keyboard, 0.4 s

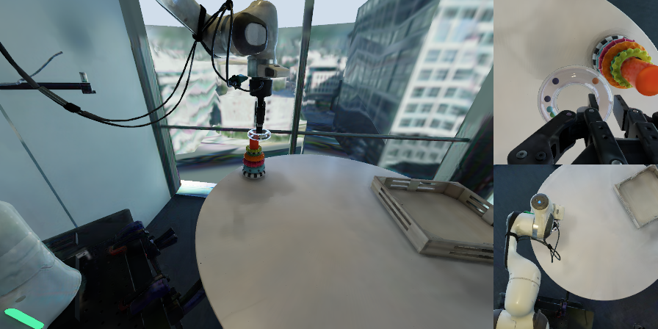R 44 195 640, -1 100 1, 3 -1 100, 23. Camera 424, 0 47 88, 100 1 0

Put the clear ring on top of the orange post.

> a8 r4 w38 x23
